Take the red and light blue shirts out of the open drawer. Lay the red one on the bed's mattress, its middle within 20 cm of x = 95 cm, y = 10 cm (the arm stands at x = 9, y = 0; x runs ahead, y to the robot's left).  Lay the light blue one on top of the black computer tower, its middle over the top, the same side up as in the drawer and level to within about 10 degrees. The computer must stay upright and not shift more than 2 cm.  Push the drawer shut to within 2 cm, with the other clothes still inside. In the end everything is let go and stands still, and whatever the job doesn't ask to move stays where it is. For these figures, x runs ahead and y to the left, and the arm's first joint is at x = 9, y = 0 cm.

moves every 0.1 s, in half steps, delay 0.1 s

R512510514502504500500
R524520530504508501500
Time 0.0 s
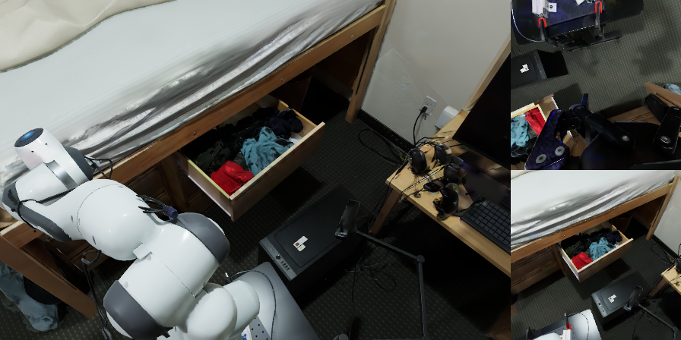C556 R389743364517598488406512468088e464647293

R547538560506516499500
R570554586510522500500
R589570607512528498500
R597578618512532498500
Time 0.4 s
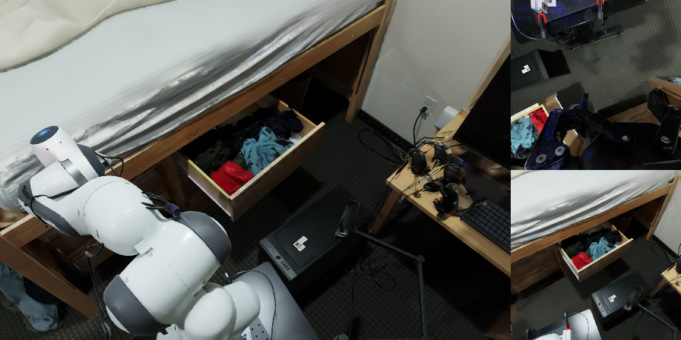C556 R395748372515598490404513475088e465647295

R603582621514534498500
R601584623514536498500
R601584623515536496500
R599584622515536496500
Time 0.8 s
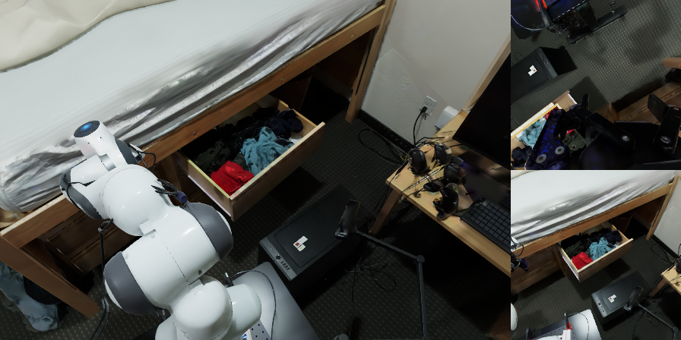C556 R411760390514599494401514492088e464648302

R598584624515536496500
R598584624514536498500
R598582626514536498500
R597580630515534496500
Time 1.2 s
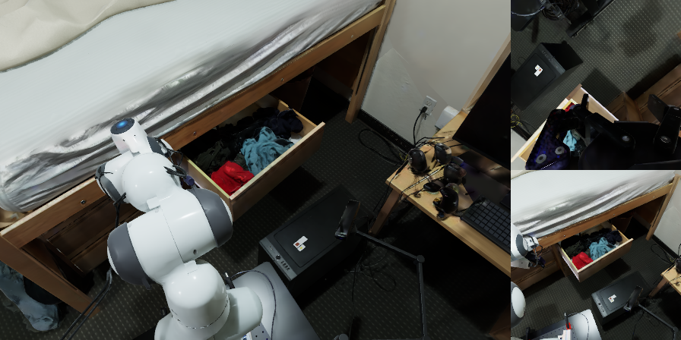C556 R426772407514599499402514510088e463650313

R595580634513534496500
R594582638513534496500
R594584640513536496500
R596586642515536496500
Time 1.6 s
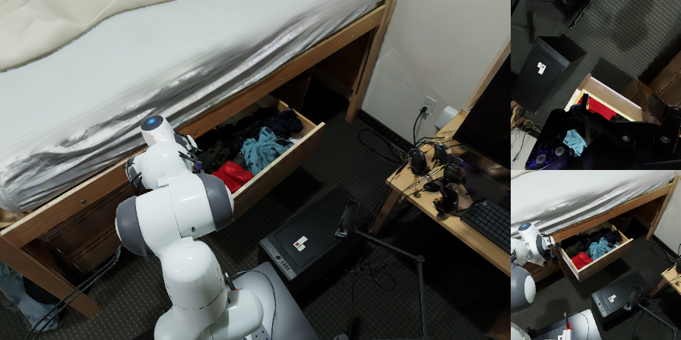C556 R441784424514599503405513528088e462655327

R598588642515536496500
R598588642515534496500
R596592640513534496500
R594598640513532496500
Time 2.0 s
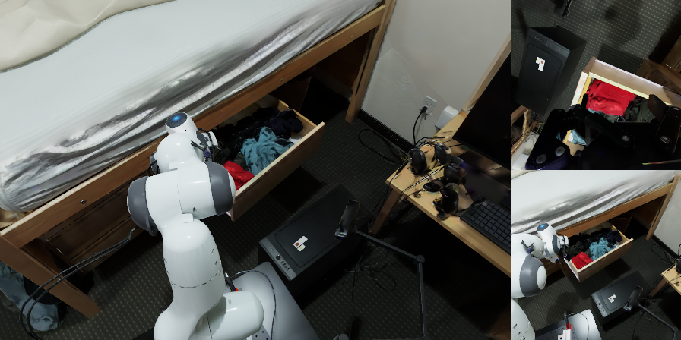C556 R456796443516598507411511545088e462665342

R582600628511530496500
R569600618509528495500
R556602608507524495500
R549602601505522495500
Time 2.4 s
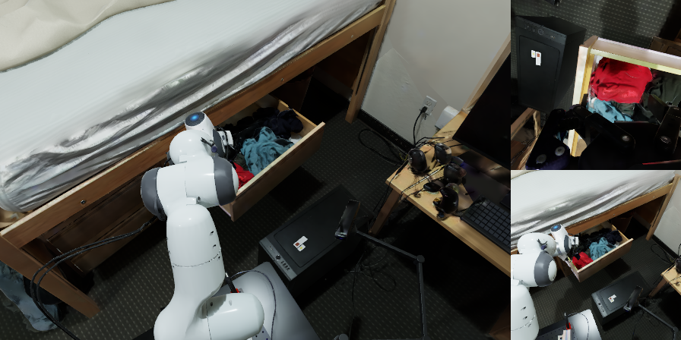C556 R469809458519598510419510558088e463678355

R542602594505520495500
R541602587505520495500
R533586572503518496500
R525570561501514496500
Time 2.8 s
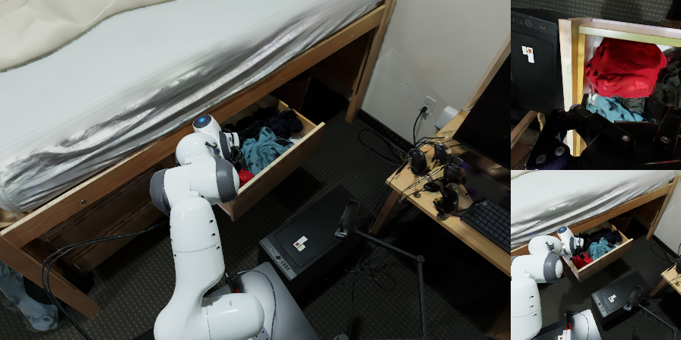C556 R475823469523597510425511565088e462693365

R516544543500510498500
R510522528498508500500
R506508515498506500500
R505502509496506499500
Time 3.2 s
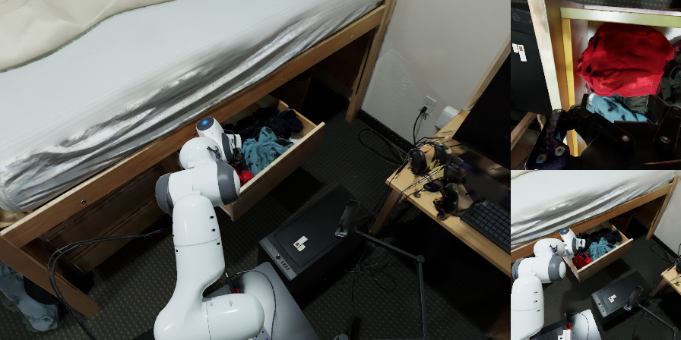C556 R477830474524596511427511567088e463702369

R503500505496506499500
R504502503496504499500
R504504503
R504506501
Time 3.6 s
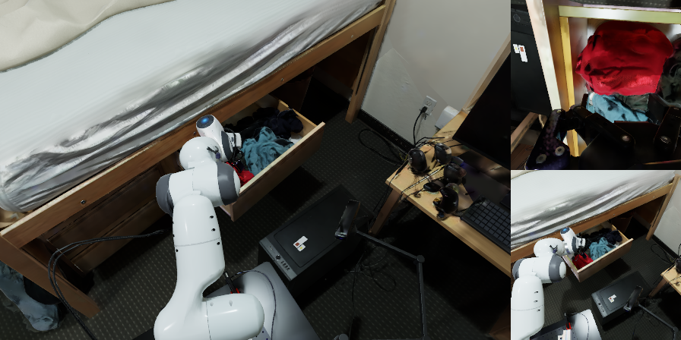C556 R478830475525596510428512568088e463703369

R502504500
hold
hold
hold
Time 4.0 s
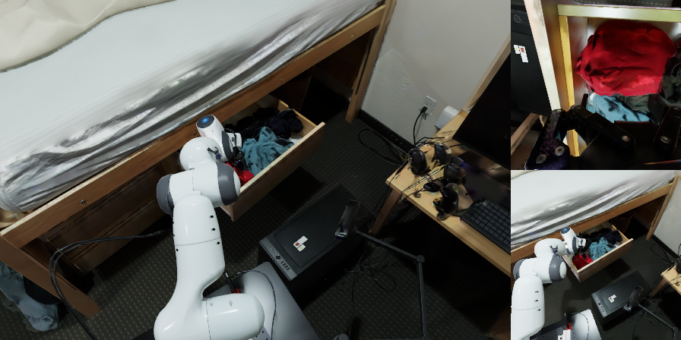C556 R478830475525596509428512569088e463704369

hold
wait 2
R506514503502500498486
R509530507503498494486
R516550515505498491470
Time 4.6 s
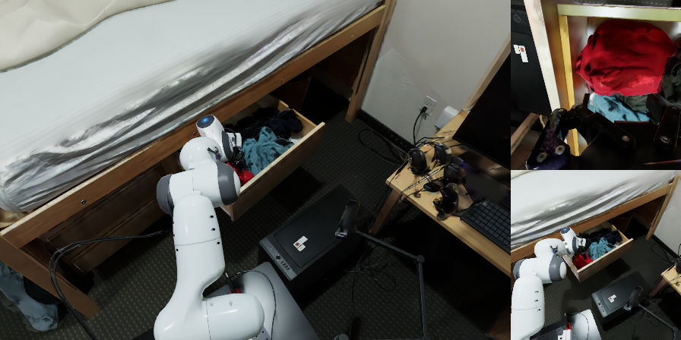C556 R478831475525596509428512569080e462705369

R516566525508496487480
R517574533510496485464
R515576537512494486472
R511566534512494486477
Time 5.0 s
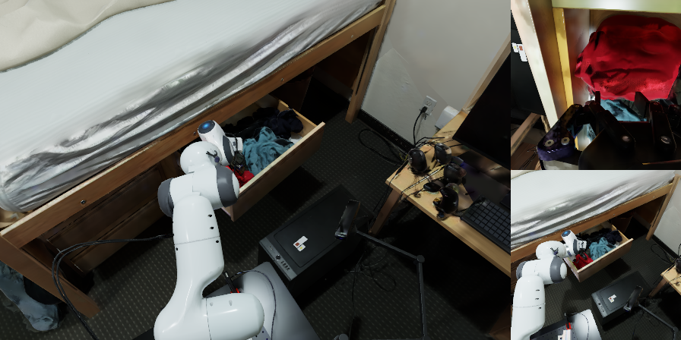C556 R481839476529595509429515569051e462711371

R509554532512494488487
R506542529509494491500
R504534527509496493500
R505530523509496493500
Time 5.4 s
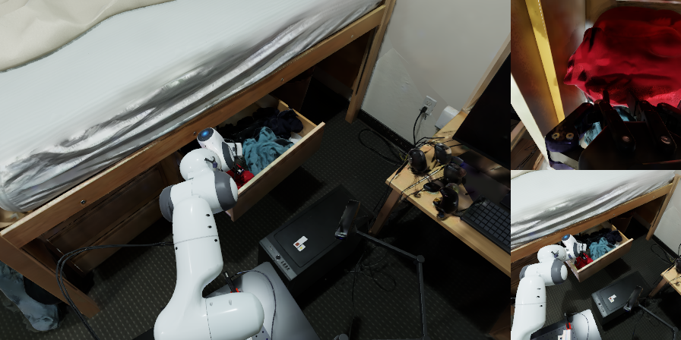C556 R482847478532594512429516568033e461720372

R503534519507496495500
R502530512507496495467
R500526510505496497467
R501522506505498497470
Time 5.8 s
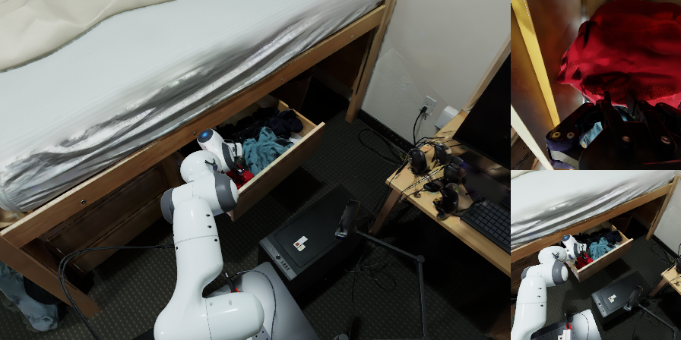C556 R482849480533593513428516568025e461723372

R497524504505498497480
R498524502504498499483
R498524502504498499483
R498522502504498499483
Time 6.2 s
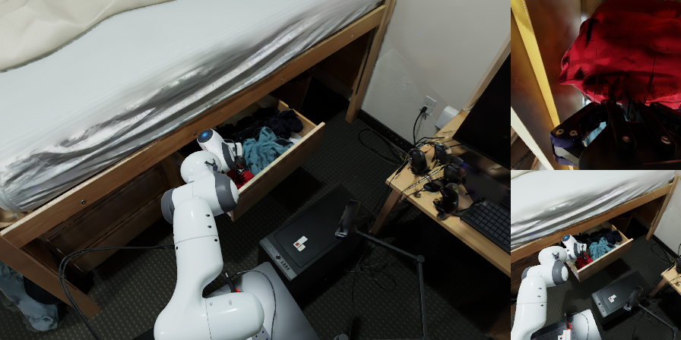C556 R483849480534593513428516568017e461724372

R496522501
R496522501
R496522501
R496522501
R498504500
R498486500
R498464498
R499442496504498503490
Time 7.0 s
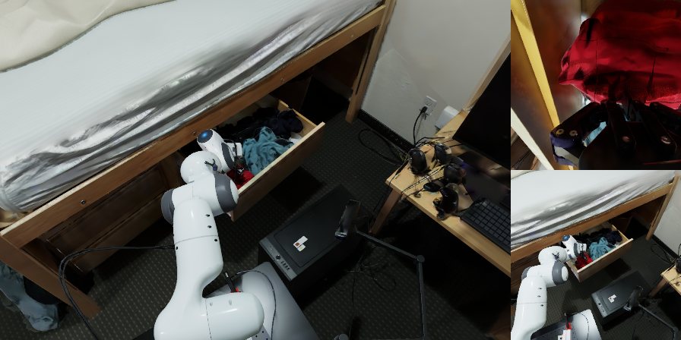C556 R483849480534593514428516568017e461723372

R498408490505498507490
R498378484504498511490
R498362475502496512490
R497358469502494516490
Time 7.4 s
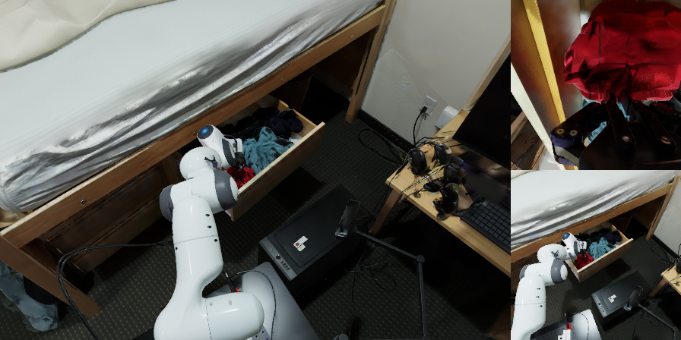C556 R483840482533593516429513569016e461717372

R491382464500494516486
R489406464500494516487
R489440466498494512487
R488464470498494510487
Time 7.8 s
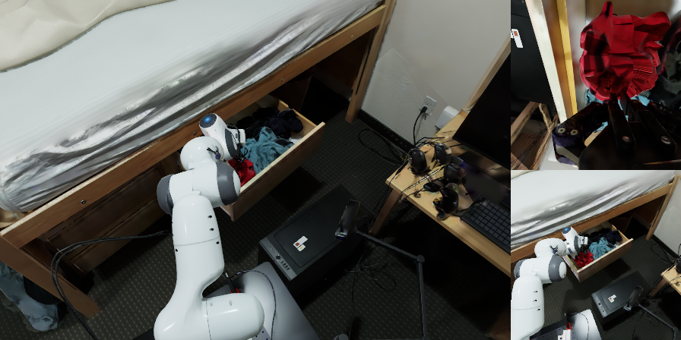C556 R484826481529594517428509569013e463704369

R488476476499494508490
R489480482499494506490
R488480486501494506490
R490476488501494506490
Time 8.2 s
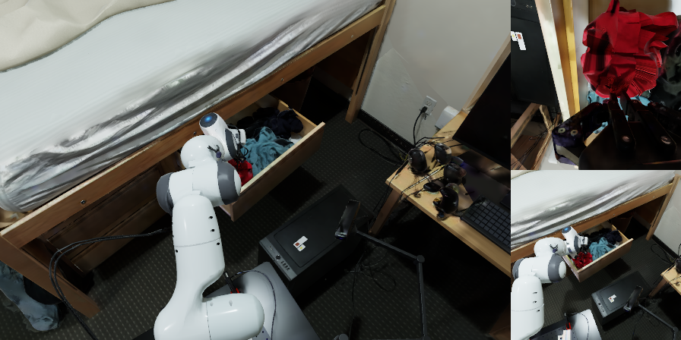C556 R484825479528595516428509569013e463701368

R494478487501494506490
R498484486
R500494488
R499502492
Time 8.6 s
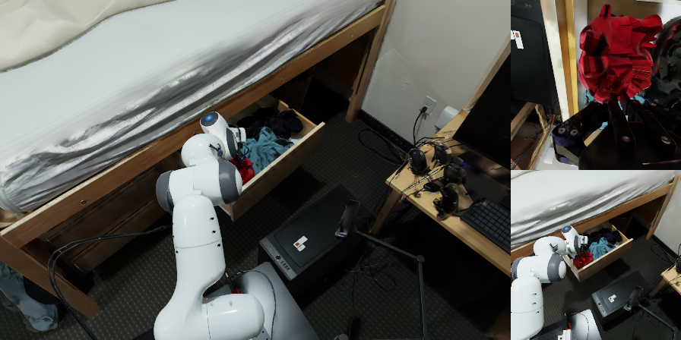C556 R482821479525595518426507567013e464698367

R499506496
R498508502
R501506504
R501502506
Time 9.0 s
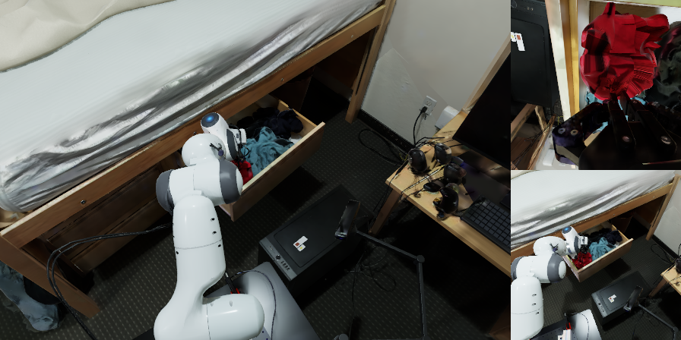C556 R482822477524596517426506566013e464696367

R503502507
R503502507
R503502507
R503502507
R503502507
R503502507
R502480502
R502458500502502502490
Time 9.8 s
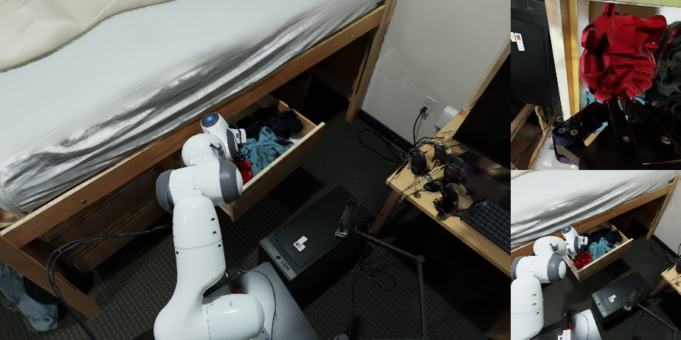C556 R482821477524596517426506566013e464696367

R500414490505502507490
R499374480504502511490
R494336461506502515490
R486316443505502517490
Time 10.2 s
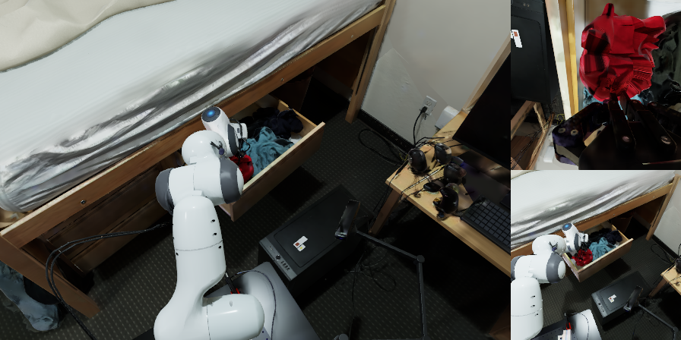C556 R483811480522595521426502568012e465691364

R475308425503500519490
R465310412501500518490
R456314402501500518490
R451320399501500518490
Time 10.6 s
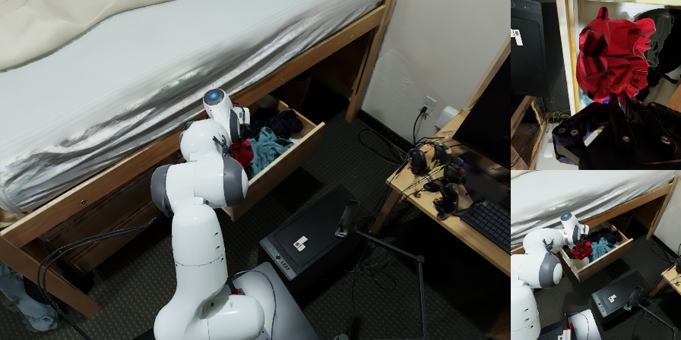C556 R481784478514595527428491568012e468674352

R449324397501500518490
R451326399501500518490
R452328402501500518490
R456330404503500519490
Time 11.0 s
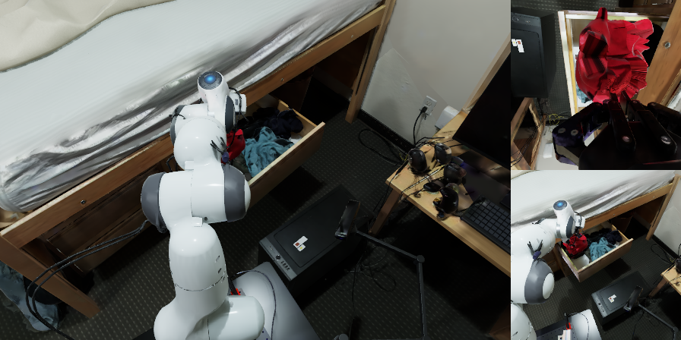C556 R474757469506595531429482569012e470660336

R456330406504500517490
R457332408504500517490
R457332410504500517490
R457334412504500517490
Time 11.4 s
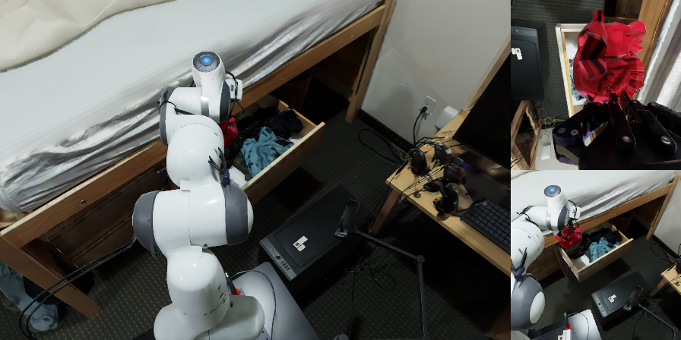C556 R468730461498593536432473568012e471652319

R454334416505500517490
R452334420505502517490
R438336428505502517490
R427340436505504519490
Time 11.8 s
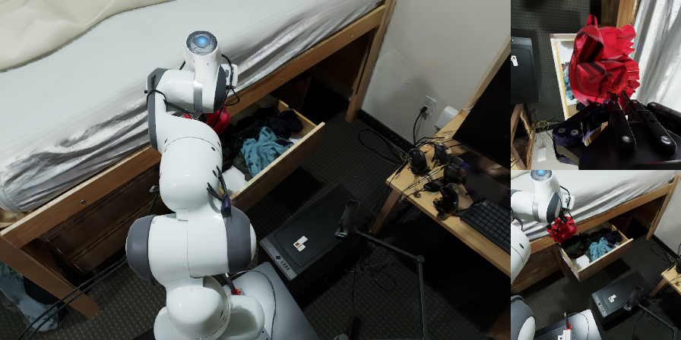C556 R461704452490591540434463566012e472648305

R405350445505504519490
R390358453505506521490
R372374462505506521490
R359386470505506521490
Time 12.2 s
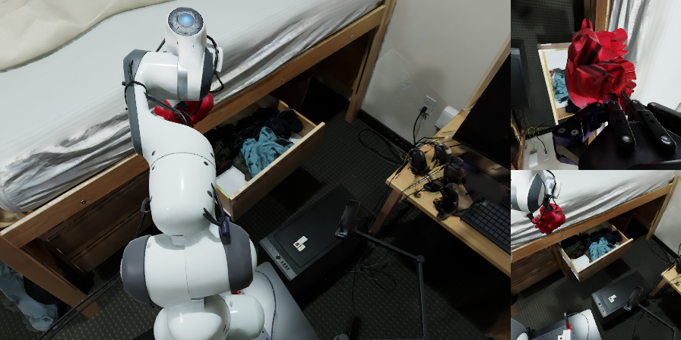C556 R450683445482587545437455563012e472647297

R347402479505506521490
R340414486505506521490
R335426495505508521490
R331432504507508521490
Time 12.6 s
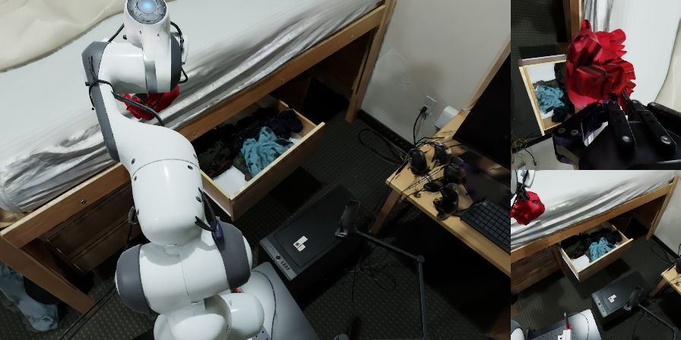C556 R425665441472582550443444560012e470647296

R327444522507508521490
R327452536509508520490
R326466550509508518490
R325474562511508518490
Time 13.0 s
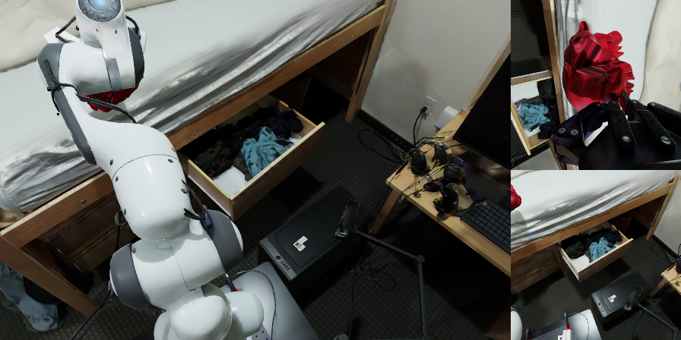C556 R398656440464576554449436557012e466647301

R325488574511508518490
R325496584511508518490
R326506593509506518490
R325512599511506518490
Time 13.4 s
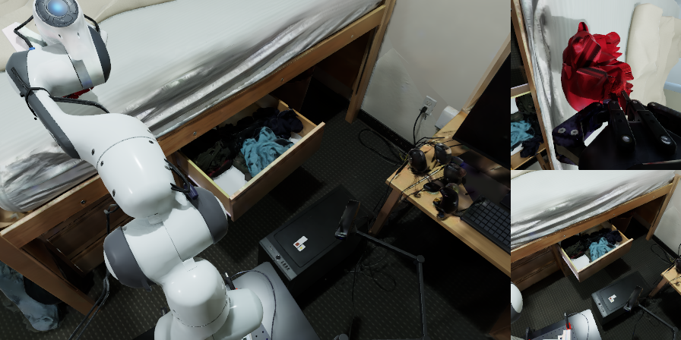C556 R376655446459571557454430554012e461650311

R335516598510506516490
R346520594510506516490
R381536579504504511490
R415550566499502506490
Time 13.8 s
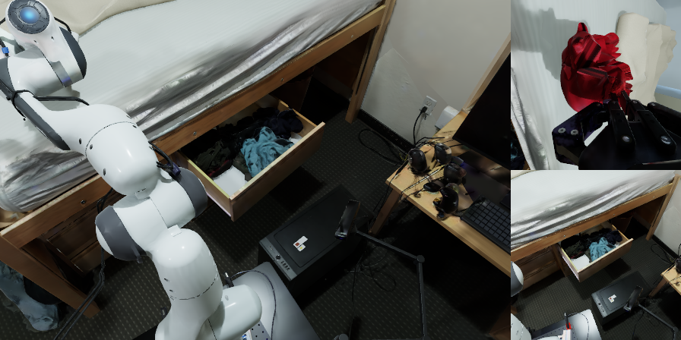C556 R352659456455566560458425551012e450659328

R453560554496502501490
R481562542492502497490
R499556530493502493490
R511550522491500491490
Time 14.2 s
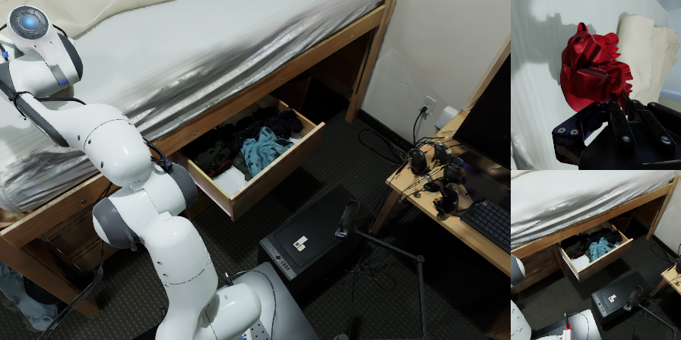C556 R343671465453567558459426553012e443668338

R518542517491500491490
R522538516491500491490
R515528510493500493528
R507520505495500495528
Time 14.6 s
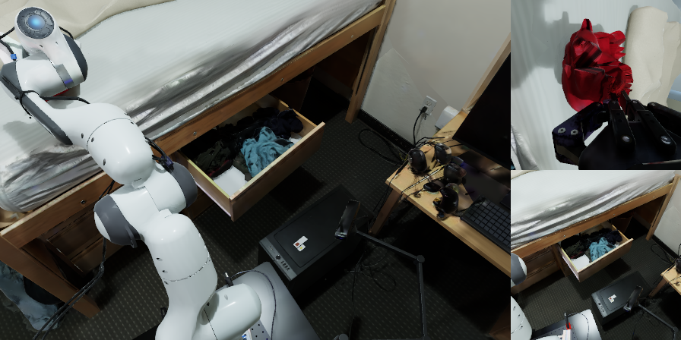C556 R345676467456570556456429555012e442670340

R500514502496500497527
R496512497496500497518
R496514497494500497509
R496514497
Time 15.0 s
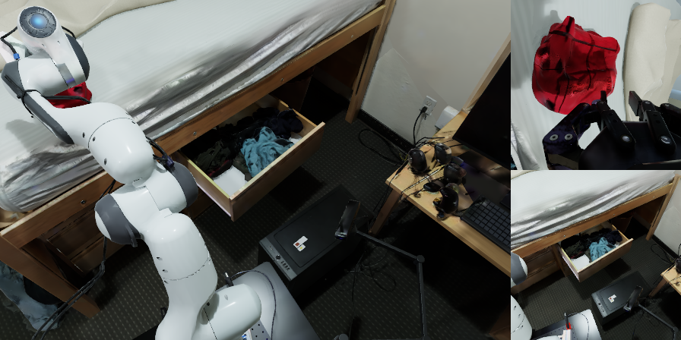C556 R346677468456570556456429555040e442670341

R494512497
R494508499
R494504499
hold
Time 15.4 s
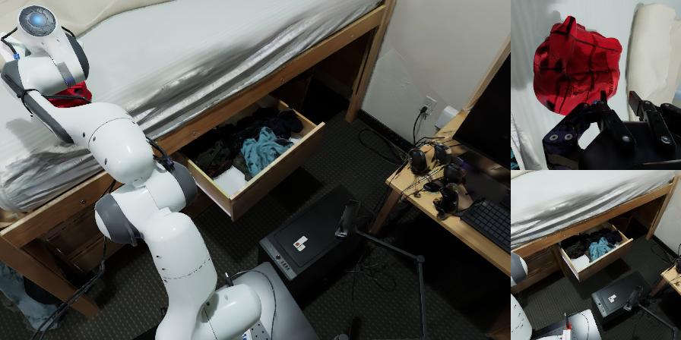C556 R346678468457572554455431557040e442671342

hold
hold
hold
hold
